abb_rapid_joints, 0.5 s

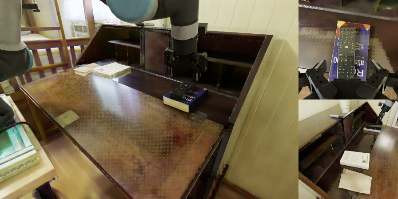R joints -235 -66 98 -131 -70 -64, 551 -399 112, 37 8 -93, 20 -98 0, 85. Camera 70 -665 294, 65 59 -47, 68 -73 2
MoveAbsJ [-234.7,-65.5,97.6,-131.5,-69.9,-64.5], vmax, fine, tool0;
g_MoveTo 84.7;

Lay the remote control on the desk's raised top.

MoveAbsJ [-233.5,-63.1,99.2,-136.7,-70.5,-60.6], vmax, fine, tool0;
g_MoveTo 63.6;
